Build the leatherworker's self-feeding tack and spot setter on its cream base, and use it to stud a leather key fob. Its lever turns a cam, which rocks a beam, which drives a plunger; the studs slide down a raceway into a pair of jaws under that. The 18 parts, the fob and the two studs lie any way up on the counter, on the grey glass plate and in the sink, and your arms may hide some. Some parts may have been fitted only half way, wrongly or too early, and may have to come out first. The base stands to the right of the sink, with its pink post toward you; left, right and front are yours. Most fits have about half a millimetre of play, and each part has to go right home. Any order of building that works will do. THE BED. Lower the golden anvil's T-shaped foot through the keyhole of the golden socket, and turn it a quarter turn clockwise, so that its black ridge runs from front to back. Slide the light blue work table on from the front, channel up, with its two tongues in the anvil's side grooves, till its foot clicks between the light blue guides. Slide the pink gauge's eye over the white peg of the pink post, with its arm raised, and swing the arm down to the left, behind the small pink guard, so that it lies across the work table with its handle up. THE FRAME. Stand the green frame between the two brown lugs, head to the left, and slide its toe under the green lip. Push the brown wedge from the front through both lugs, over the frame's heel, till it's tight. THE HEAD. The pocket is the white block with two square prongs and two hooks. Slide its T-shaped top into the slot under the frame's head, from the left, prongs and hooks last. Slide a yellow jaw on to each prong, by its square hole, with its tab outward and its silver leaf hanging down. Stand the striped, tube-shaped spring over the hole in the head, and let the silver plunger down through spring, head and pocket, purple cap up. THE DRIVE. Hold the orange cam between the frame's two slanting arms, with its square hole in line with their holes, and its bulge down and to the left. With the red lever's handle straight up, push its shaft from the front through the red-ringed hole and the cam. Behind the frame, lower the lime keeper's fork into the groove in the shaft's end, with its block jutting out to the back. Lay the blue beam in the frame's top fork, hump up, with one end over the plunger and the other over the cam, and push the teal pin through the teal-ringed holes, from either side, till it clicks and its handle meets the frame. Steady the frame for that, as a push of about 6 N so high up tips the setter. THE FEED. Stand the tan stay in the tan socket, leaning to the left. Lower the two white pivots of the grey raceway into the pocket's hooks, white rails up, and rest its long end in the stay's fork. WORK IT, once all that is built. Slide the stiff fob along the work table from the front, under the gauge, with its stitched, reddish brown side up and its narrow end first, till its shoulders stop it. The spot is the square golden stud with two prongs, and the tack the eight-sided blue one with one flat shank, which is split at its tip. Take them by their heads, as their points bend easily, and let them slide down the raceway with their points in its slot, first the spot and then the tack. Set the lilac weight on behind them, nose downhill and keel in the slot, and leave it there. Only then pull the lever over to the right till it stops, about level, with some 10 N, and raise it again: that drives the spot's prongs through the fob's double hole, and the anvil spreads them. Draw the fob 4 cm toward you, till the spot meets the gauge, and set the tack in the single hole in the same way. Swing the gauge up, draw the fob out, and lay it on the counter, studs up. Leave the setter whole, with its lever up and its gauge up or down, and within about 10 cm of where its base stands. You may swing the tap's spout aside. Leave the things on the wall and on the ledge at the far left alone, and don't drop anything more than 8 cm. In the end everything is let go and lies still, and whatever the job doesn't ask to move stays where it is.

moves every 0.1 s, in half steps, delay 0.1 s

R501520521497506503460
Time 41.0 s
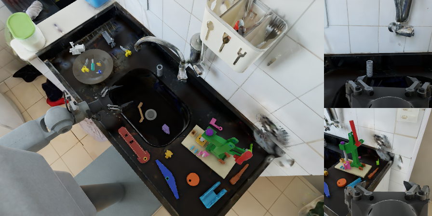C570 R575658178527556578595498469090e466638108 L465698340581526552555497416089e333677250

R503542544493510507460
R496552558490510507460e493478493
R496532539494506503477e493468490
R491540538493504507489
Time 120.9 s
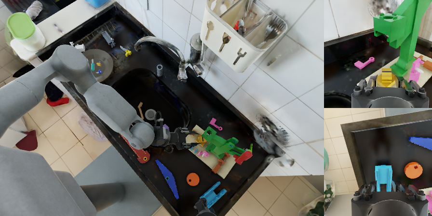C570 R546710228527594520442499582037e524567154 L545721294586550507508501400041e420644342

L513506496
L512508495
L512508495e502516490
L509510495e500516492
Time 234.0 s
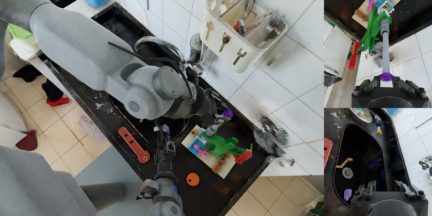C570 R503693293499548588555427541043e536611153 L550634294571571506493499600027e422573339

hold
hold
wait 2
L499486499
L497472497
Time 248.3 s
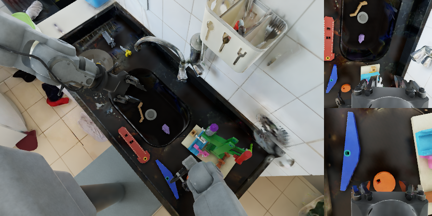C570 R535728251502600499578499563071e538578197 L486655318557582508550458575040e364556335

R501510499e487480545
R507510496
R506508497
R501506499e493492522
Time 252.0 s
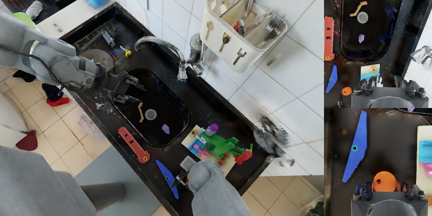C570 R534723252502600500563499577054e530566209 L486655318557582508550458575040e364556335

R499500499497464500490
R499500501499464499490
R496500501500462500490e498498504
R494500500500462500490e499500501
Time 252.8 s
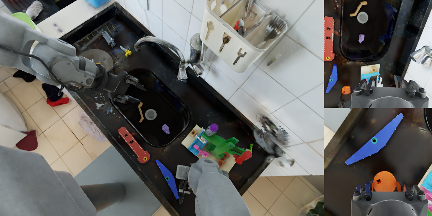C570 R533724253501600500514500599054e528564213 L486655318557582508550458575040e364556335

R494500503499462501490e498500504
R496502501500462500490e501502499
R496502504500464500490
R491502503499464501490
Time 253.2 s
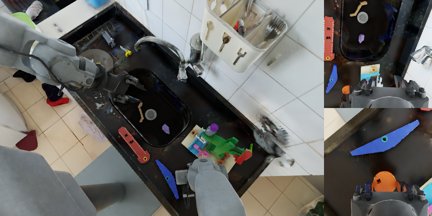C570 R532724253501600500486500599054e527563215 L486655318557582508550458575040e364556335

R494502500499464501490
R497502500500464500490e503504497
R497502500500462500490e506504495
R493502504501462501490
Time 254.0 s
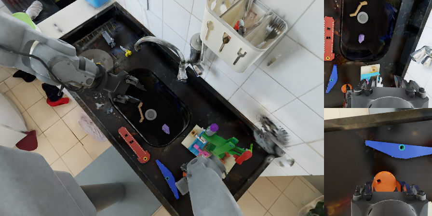C570 R530724254500600500437500577054e526563217 L486655318557582508550458575040e364556335

R493502504501464501490
R493502504500464500490
R494502503500464500490
R494502503499478501490e506506495
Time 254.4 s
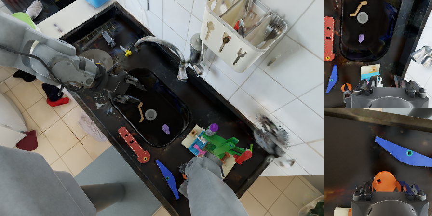C570 R529724255500600500419500558054e527564216 L486655318557582508550458575040e364556335

R497502500499494501490e507506493
hold
hold
hold
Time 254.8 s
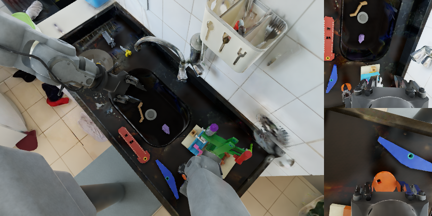C570 R529724255500600500415500553054e527564216 L486655318557582508550458575040e364556335

R499512501506500497490
R499520501509500497490
R493518493506500500490
R496516493506500500490
R499514496
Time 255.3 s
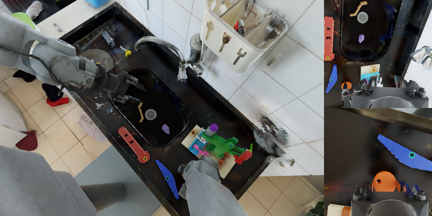C570 R529727256501600505415499553054e529566214 L486655318557582508550458575040e364556335

R496516493503500500490
R497514497504500499490
R496510496
R496510496
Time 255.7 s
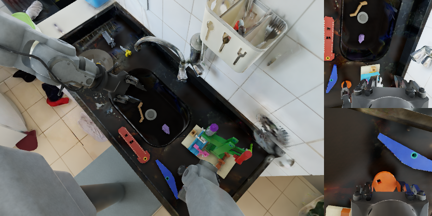C570 R529729255502600508415498553054e530568213 L486655318557582508550458575040e364556335

R499510499
R500508497
Re506504492
hold
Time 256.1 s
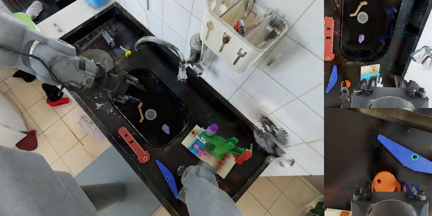C570 R528730255502600508415497553054e531569214 L486655318557582508550458575040e364556335

hold
hold
hold
R500502500501500499514
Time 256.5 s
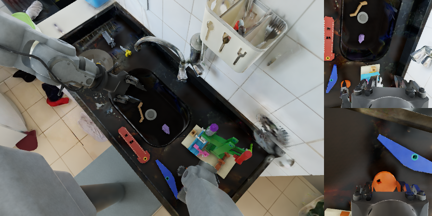C570 R528731255502600508415497553054e531570213 L486655318557582508550458575040e364556335

R500502500501500499514
R499500499500500500513
R499498499500500500505
hold
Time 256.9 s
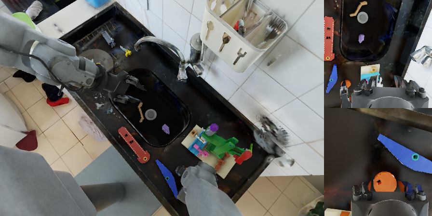C570 R529731255502600508415498553067e532570213 L486655318557582508550458575040e364556335

hold
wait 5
R500486500
R500472497
R500450497
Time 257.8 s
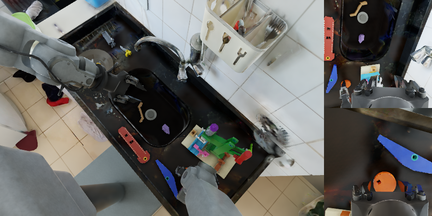C570 R528729255502600508415498552067e531568211 L486655318557582508550458575040e364556335

R499436496
R480434502504512510500
R462438506508524520500e494472426
R454448507510528523500e500484421
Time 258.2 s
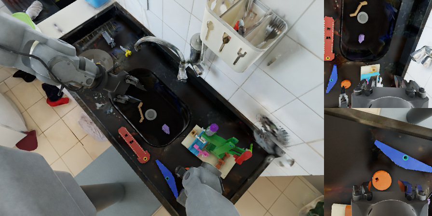C570 R525718254498600509418493557067e528561204 L486655318557582508550458575040e364556335

R453452508512530525500
R452468507510530526500
R456480508509530524500
R456492505509530524500
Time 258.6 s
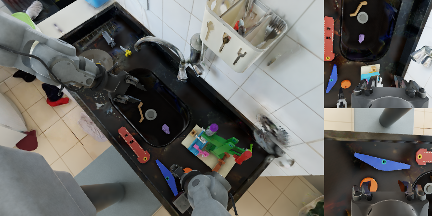C570 R516710255484597518435476572067e528559191 L486655318557582508550458575040e364556335

R457496507509530524500
R461498508506530524500
R464498511508530523500
R467498511508530523500e516536450
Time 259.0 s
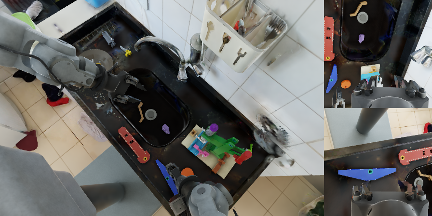C570 R508709257473592528456463582067e530563184 L486655318557582508550458575040e364556335

R467498511508530526500e518540445
R473496515509532524500
R475496515508532523500
R478502512508532523500
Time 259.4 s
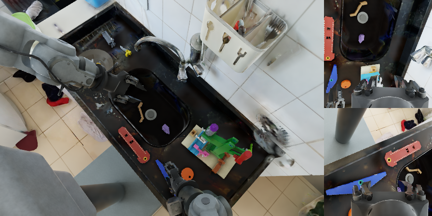C570 R503708260466585539482453586067e533569175 L486655318557582508550458575040e364556335

R483508513508532523500e513550455
R488518511506532524500e514558457
R490522512506532524500
R498520513506534521500
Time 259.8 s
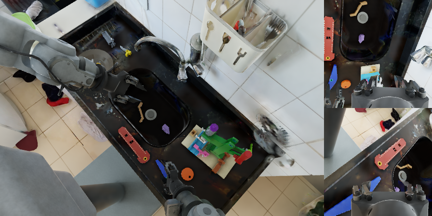C570 R500710262463578551509448585067e535578167 L486655318557582508550458575040e364556335

R497514511506534521500
R500506508506532521500
R503500506505532523500e494544446
R510496505503534521500e487544439
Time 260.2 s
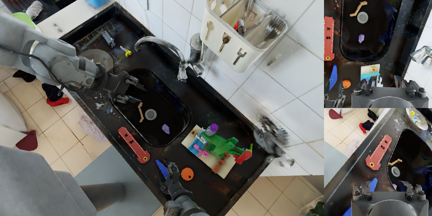C570 R500712265465570562536448578067e535586160 L486655318557582508550458575040e364556335

R513494505505534520500
R514494503505534520500
R518496502505534520500
R521496499505534520500e471546437
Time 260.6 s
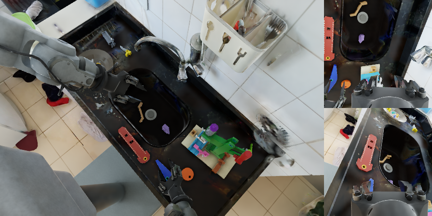C570 R503711265472564572560453565067e532594150 L486655318557582508550458575040e364556335

R523496495505534520500e463552428
R524496494505536520500
R527498491505536520500
R530500488505536520500
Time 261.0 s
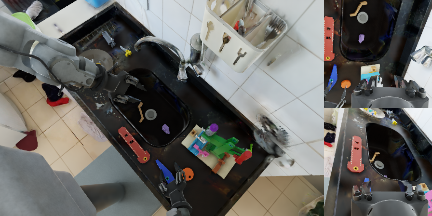C570 R507711264481559579579462547067e527601139 L486655318557582508550458575040e364556335

R533502486504536519500e493494493
R530504483502534517500
R526508476499532517500
R527510473501532518500e524462541
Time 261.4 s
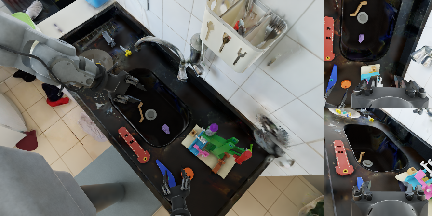C570 R514711261495555583593473524067e525601137 L486655318557582508550458575040e364556335

R527514470499532517500e537454564
R521526458495530518500
R517524457496530520500
R517528454495530518500
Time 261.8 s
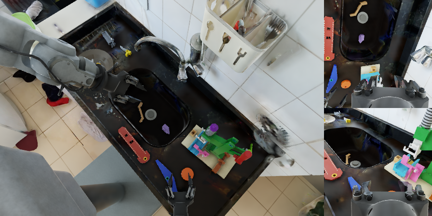C570 R521713256509553584599485499067e531594147 L486655318557582508550458575040e364556335

R512536454494526517500e536490586
R500530467494514511500e516504537
R502524479497510508500
R508524485500510506500
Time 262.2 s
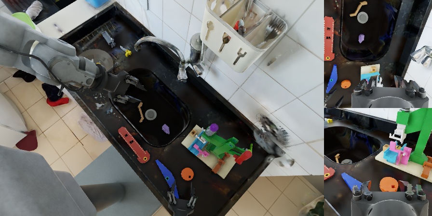C570 R524717248517556581598495483067e537592160 L486655318557582508550458575040e364556335

R510524488500510506500e476538427
R509520489498510504500e469538414
R516508496503512503500
R511506498504508502500
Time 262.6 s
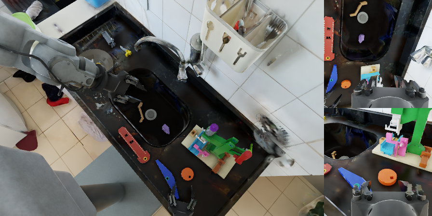C570 R525722246520558579597498477067e534597152 L486655318557582508550458575040e364556335

R507512493
R505512493500504503500e483520464
R505512493500506503500e480520461
R510506496501508501500
